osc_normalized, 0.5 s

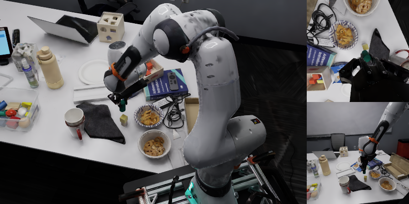R 514 211 134, -3 1 -100, -37 93 2, 31. Camera -365 333 1159, 62 -20 -76, -29 -96 1

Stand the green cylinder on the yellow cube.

[-0.097, 0.016, -0.066, 0.000, 0.001, 0.004, 0.99]
